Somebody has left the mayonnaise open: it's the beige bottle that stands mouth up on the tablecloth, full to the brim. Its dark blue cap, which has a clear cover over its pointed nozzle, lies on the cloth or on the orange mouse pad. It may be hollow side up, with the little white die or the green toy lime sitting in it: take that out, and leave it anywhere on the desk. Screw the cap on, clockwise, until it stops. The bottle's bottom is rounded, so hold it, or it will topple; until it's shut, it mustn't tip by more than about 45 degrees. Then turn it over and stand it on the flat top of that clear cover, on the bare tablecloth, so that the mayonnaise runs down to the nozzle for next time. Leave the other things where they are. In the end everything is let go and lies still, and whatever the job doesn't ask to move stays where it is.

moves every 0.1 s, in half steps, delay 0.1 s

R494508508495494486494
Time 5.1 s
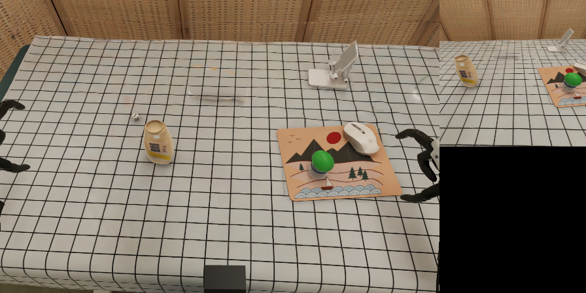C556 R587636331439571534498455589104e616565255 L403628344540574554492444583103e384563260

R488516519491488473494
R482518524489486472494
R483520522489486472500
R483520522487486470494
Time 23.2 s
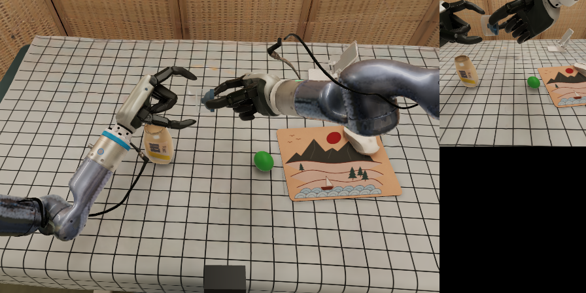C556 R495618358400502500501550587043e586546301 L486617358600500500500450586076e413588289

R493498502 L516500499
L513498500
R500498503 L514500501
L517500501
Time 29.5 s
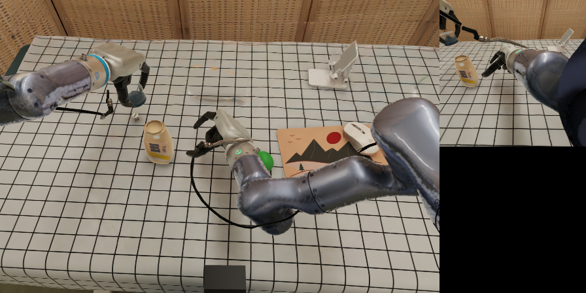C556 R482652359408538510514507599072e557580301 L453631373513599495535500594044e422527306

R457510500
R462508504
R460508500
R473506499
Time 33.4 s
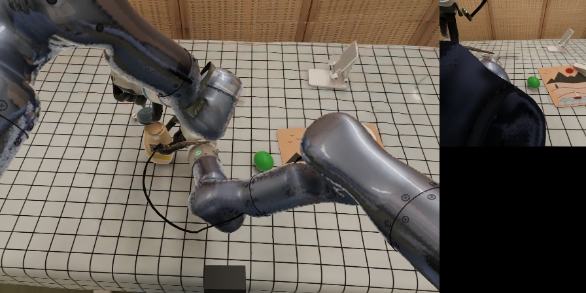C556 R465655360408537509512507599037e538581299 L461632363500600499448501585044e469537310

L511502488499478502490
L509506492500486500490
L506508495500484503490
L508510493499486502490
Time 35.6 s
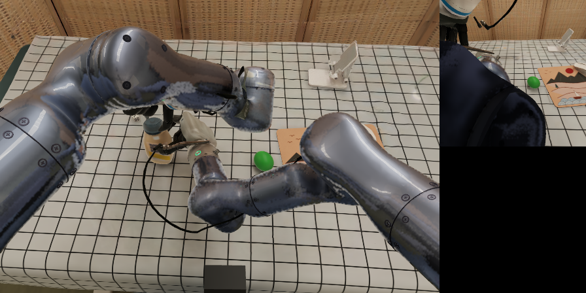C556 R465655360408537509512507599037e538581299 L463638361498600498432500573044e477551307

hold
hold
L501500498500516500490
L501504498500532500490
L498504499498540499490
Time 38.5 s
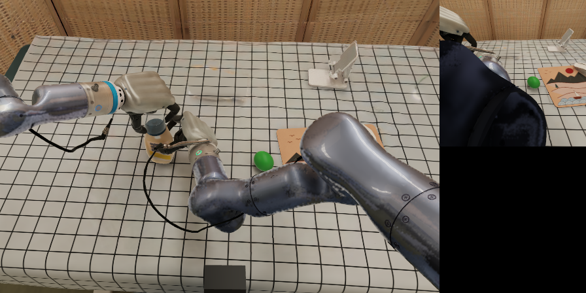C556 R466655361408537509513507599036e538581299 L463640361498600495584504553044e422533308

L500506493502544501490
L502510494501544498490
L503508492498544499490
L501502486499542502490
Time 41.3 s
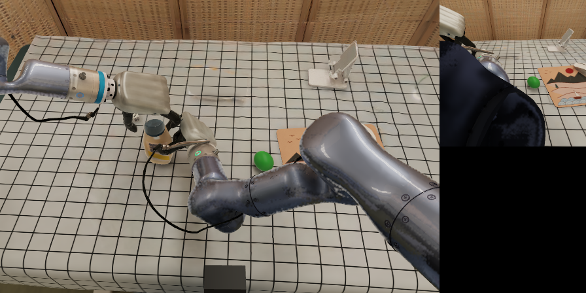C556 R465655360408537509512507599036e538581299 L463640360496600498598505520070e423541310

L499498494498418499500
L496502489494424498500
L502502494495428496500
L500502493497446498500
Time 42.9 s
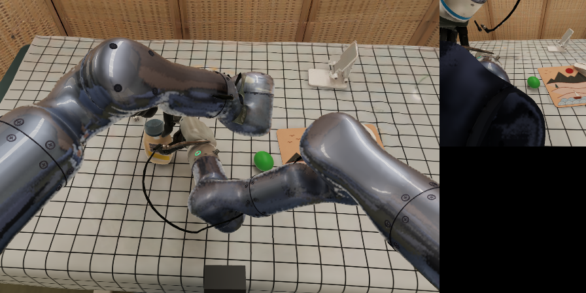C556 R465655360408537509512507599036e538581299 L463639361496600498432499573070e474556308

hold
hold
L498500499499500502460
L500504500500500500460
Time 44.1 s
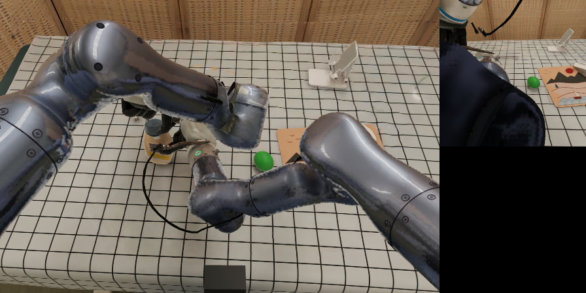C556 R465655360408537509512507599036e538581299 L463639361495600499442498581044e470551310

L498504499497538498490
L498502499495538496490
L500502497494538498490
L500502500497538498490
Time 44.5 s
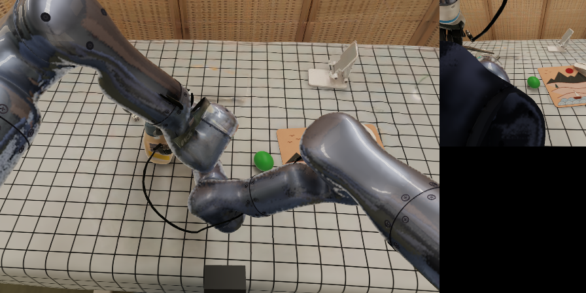C556 R465655360408537509513507599036e538581299 L463639361496600498466500594044e462544313

L498506506497538498490
L497510508496538499490e447490507
L499508502496538499490e448490506
R498500496 L498502489490534497490
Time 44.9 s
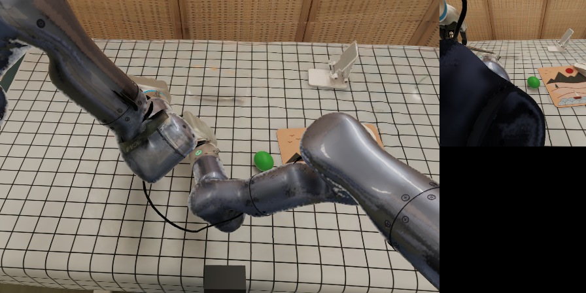C556 R466655361408537510513507599036e538581299 L463639362496600498493502600044e454540314

R496500495 L500500500500500500490
L500500500500500500490
L502498497498506499490
hold
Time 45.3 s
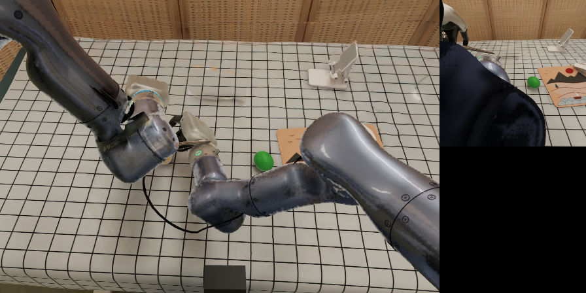C556 R465655360408537509513507599036e538581299 L463639361496600496501504600044e450538314

hold
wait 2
L502500501500512500490
L502500504500522500490
L500500503498514499490
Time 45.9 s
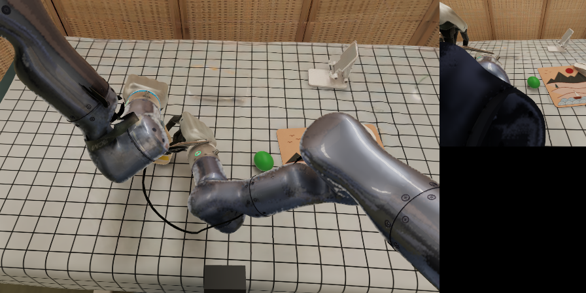C556 R465655360408537509512507599036e538581299 L462639361496600496507505600044e448537314

hold
hold
hold
hold
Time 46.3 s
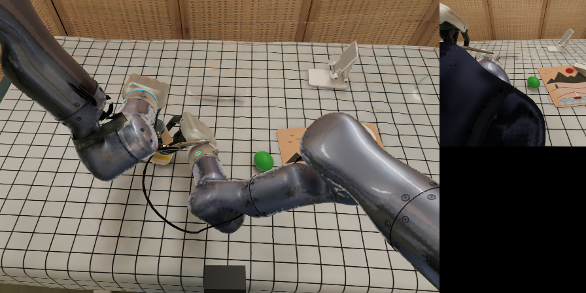C556 R465655360408537509513507599036e538581299 L462639361497600495511505599044e446536314

L500500503500518500490
L500500503500534500490
L500500500500500500490
L500500500500500500490
L502500501500508500490
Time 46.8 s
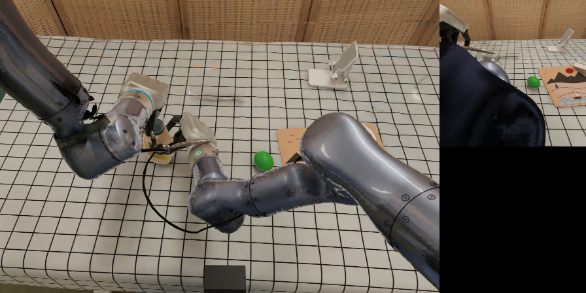C556 R465655360408537509513507599036e538581299 L462639362496600495519505598044e443535313

L500500500500506500490
hold
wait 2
L500500500500510500490
L500500500498520499490
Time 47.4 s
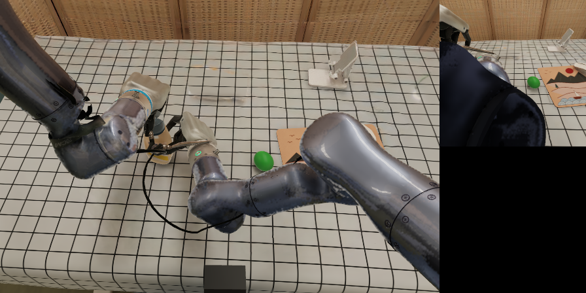C556 R465655360408537509513507599036e538581299 L462639362496600496523505597044e441535313

L501500498498516499490
hold
hold
hold
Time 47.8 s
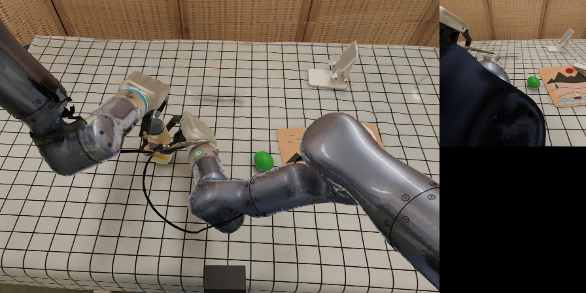C556 R465655360408537509513507599036e538581299 L462639362496600496530505595044e438534313

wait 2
L503500500500500500540
L503500500500500500540
L503500500500500500529
L497500500500498500507
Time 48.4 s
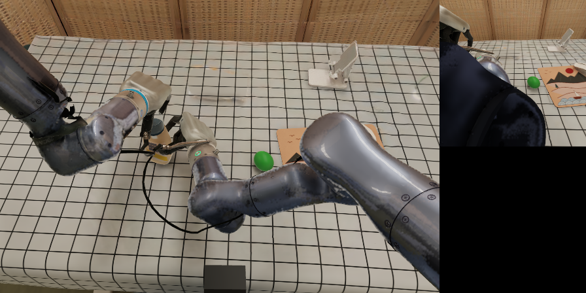C556 R465655360408538509512507599036e538581299 L463639362497600495531505595068e438534313

hold
hold
hold
L494470501
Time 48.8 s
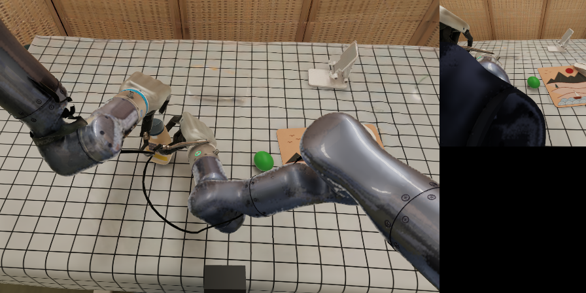C556 R465655360408538509512507599036e538581299 L462639361497600495530506595070e438533312

L492440501500500497500
L494444505
R502480501 L470460503497496488500
R504460501500500503490 L448468498493492480500
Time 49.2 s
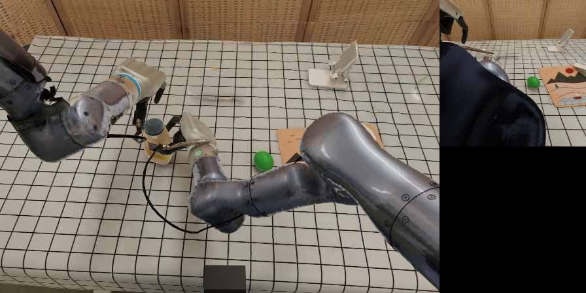C556 R465655360408538509512508599036e538580299 L461630362499600495530505595070e434525309

R504460508 L445474503496490485500
R519462512503504512490e519474517 L447480500493492482500
R525462507501504521490e535478517 L440480497491492476500
R528470509501500516490 L430480502495492481500
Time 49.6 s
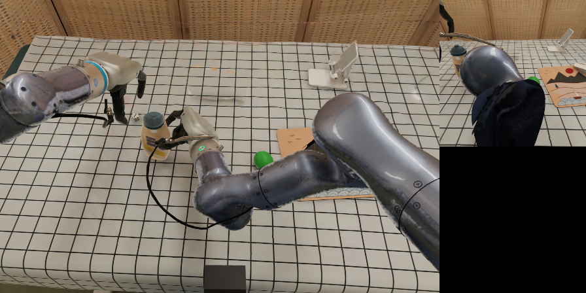C556 R466648359405530509512509599036e542576302 L451625362515598490525506597070e420520302

R536464509502502524490 L453478499493492480500
R541456506501502531490 L471472498490490470500
R548456506502502534490 L500466500490488467500
R548452509503504535490 L525468497490488470500
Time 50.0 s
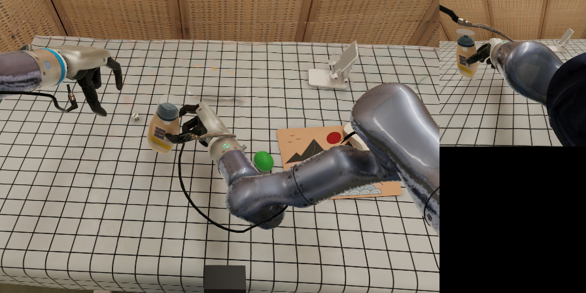C556 R473640359401511510511512599036e553576304 L444620362535593487519507598070e408517292

R548456504502502534490 L548466496489490469500
R546454502501502536490 L544466498490488467500
R546456505502502534490 L544464498490486467500
R545456504502502534490 L544466498490486467500
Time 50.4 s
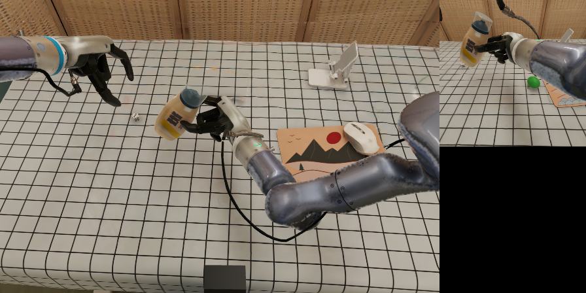C556 R482631360402483512510516598036e567578301 L453613361557581484513510599070e405516288

R544456501502502534490 L546464499490488467500
R544456501502502534490 L544466498490488467500
R544458501502502534490 L544466498488488466500
R545458504502502534490 L547468498488488466500
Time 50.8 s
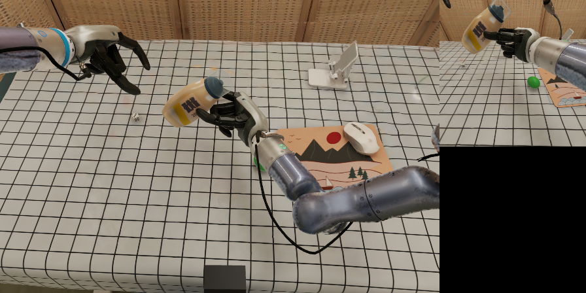C556 R490622360410458514506519598036e576581297 L464605361576563484507515599070e403517287

R548456504502504534490 L547468498490488467500
R546454502503504532490 L548466496490488467500
R546454502503504532490 L548470496488488466500
R546454505503504535490 L547472498488488466500
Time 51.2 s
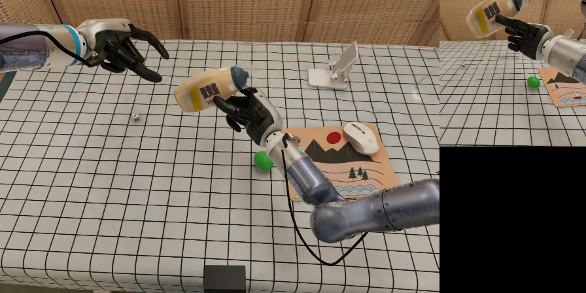C556 R499613360425436516503521598036e581583293 L474598361590541487504521598070e400521286

R546452505503504535490 L541484499488486466500
R544452501503502535490 L538492499490486467500
R543452500503502535490 L537500498488488466500
R544454501502504534490 L536500499488488466500
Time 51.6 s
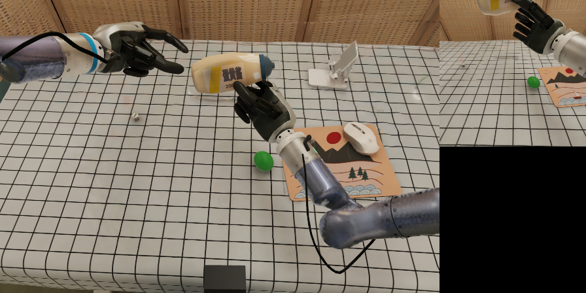C556 R508605360445418517498522598036e583585290 L483594361598517494501529596070e398529288

R534462501502504527490 L526502499492490474500
R524470501503504520490 L520502500495492481500
R513484500503502510490 L527502501497496490500e511514518
R507492500 L536502499e524498528
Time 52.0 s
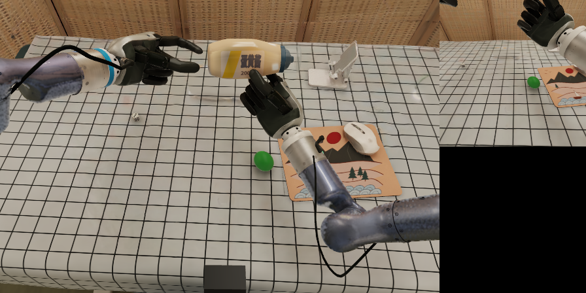C556 R514599360460410518496522598036e584587288 L489595361600500500500534594071e396539289

R504496501 L540500497
R503494502 L531500499
R503494502 L524500498
R503496500 L520502500
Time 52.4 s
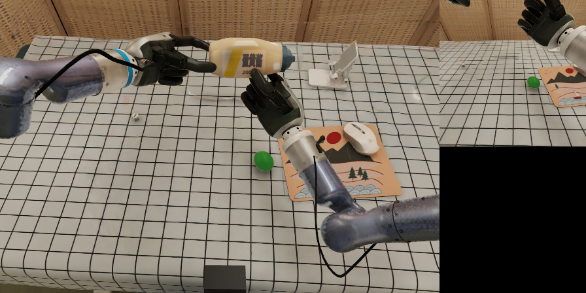C556 R514598360461410518496521598036e584587288 L496594361600500499501533594071e400539294

R503496500 L513502500
L510502500
L512502501
L516500499
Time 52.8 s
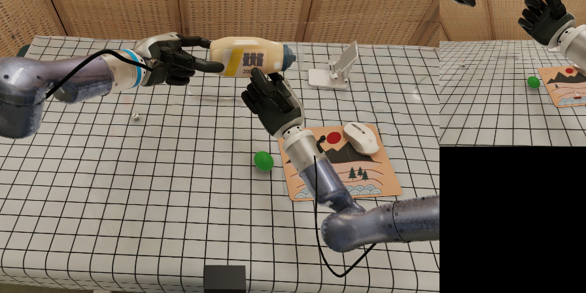C556 R514598360461410518496521598036e584587288 L499595361600500499501534594071e402539296

L514500498
L508502499
L503502500499500502460
L500502500499500502460
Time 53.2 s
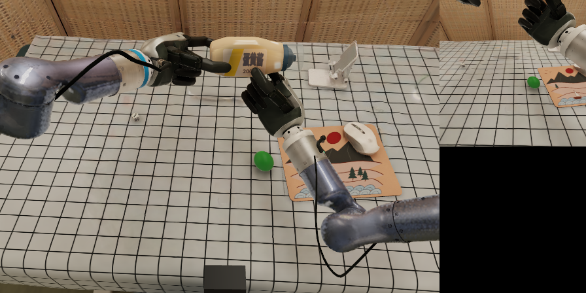C556 R514598360461410518496521598036e584587288 L501595360600500499501534594063e403539298

L497500500500500500460
R502502504 L498500499500500500468
R502502504 L498500499500500500469
R503502502 L498500499500500500469
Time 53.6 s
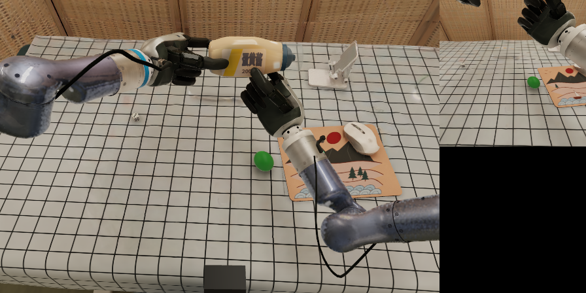C556 R514597360461410517496520598036e584587288 L501595361600500499501534594037e404538298

R503502502 L500500500500500500469
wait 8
R503502502500500500540
R503502502500500500540
R502502501500500500531
R495500496500498500512
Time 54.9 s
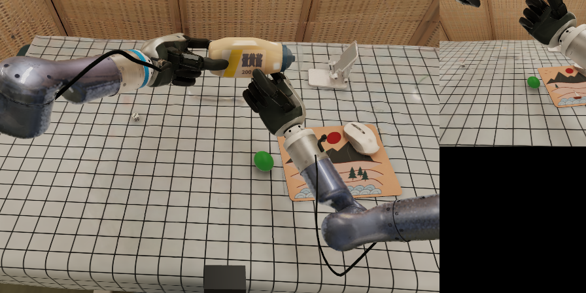C556 R515598361461409517497520598061e584587288 L501595360600500499501534594036e404538298

R495500496500498500506
R495500496
R497502498
hold
R509528494
R520552490
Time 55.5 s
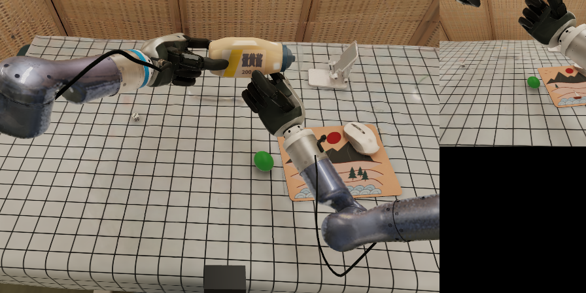C556 R515598360462409517496520598067e584588288 L501595360600500499501534594036e404538298

R537558488
R544546488
R560524493 L480504500499500504490
R566504495 L460508500501500508490
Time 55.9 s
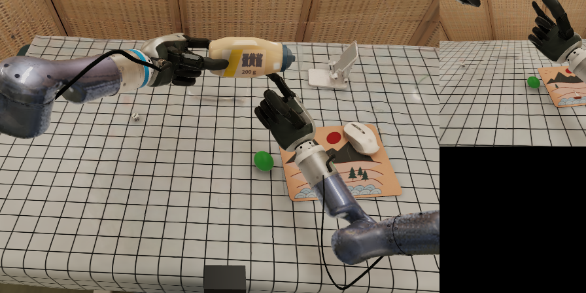C556 R523608358462409518495521598067e584591284 L501595360600500499501534594036e403538298

R571494499 L452510501500500510490
R573494500 L473516499499500517490
R573494500 L494520498502500524490
R573494500 L507518498501502526490
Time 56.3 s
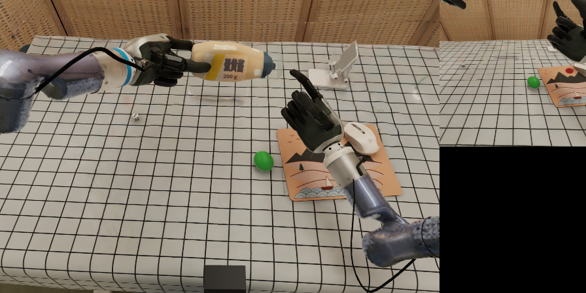C556 R537608358462409518495521598067e590588283 L494597361599511500497533594036e404532296

R564494498 L508524499501502531490
R557494498 L508526503502502537490
R531496499 L510528500503502540490
R510498500 L509526502503502540490
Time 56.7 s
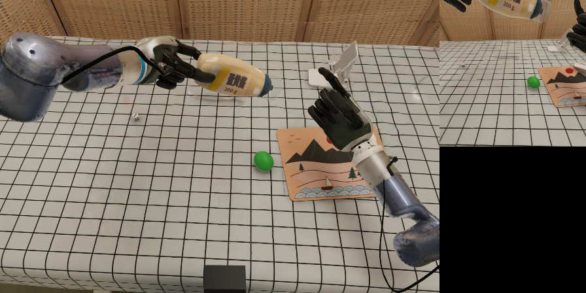C556 R549607358462409518496521598067e594586281 L495603360594534498491531595036e416522301

L509528502503500540490
L512528501502500537490
L510530500502502537490
L509530502503502540490
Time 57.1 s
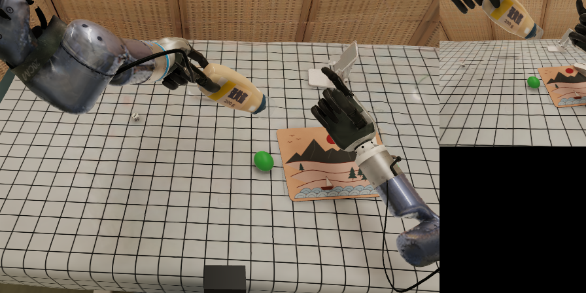C556 R549606358461409517496521598067e594586281 L497609360580559498484526595036e435515304

L509530502503500540490
L513530500502500537490
L508530499503500540490
L508530499503500540490
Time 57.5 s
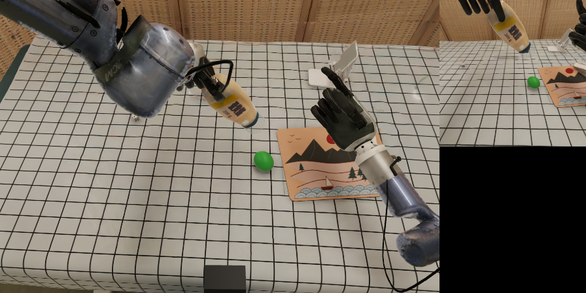C556 R549606358461409517496520598067e594586281 L498616360560580498479519596036e453515305

L509530502504500538490
L507532500504502538490
L507532500503502540490
L507532500503500540490
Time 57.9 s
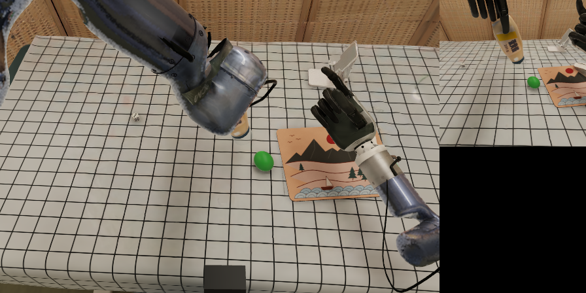C556 R549606358461409517496520598067e594586281 L500622361535594498476510597036e471522303

L508530499504500538490
L507532498503500540490
L504532501503500530490
L503530500502498517490
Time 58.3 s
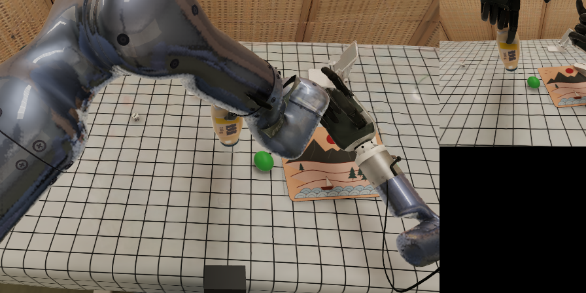C556 R549606358461409517496520598067e594586281 L502629360508600499475503597036e485535299

L499524502502500511490
L500516503503500510490
L499508502502500507490
L499506502
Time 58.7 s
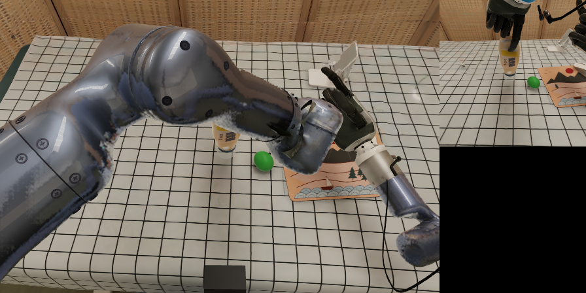C556 R549606358461409517496520598067e594586281 L502634360501600500475500597036e490543297

L498508503
L498512503
L496514505
L496510505
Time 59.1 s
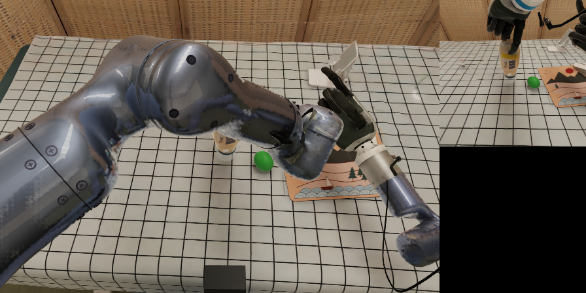C556 R549606358461409517496520598067e594586281 L502636360500600500475500597036e491546297

L498504506
L499500504
L498498503
L498498503
